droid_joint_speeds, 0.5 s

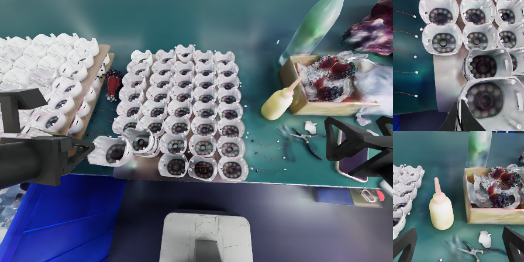R joints 32 -4 -2 127 -3 -25 1, 438 -247 191, 94 0 -35, 1 -100 2, 89. L joints -22 66 -14 -129 92 32 -41, 386 275 151, 48 -18 -86, -8 -98 17, 4. Camera 312 39 424, 40 4 -92, 4 -100 -2

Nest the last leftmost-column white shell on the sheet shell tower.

[0.00, 0.00, 0.00, 0.00, 0.00, 0.00, 0.00, 0.01, 0.27, -0.14, -0.16, 0.09, 0.01, 0.12, -0.06, 1.00]
